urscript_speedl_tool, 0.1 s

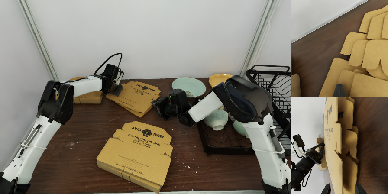R 34 609 652, -60 40 69, 32 91 -25, 34. L -192 633 822, 1 71 71, 89 31 -32, 0. Camera 654, -1 65 76, 100 2 0

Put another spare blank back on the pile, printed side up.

speedl(in_tool([-0.008, -0.007, 0.057, -0.05, 0.01, 0.02]), a=5) # right
rq_move(159) # right
speedl(in_tool([0.001, -0.008, -0.001, 0.00, 0.00, 0.00]), a=5) # left
rq_move(255) # left
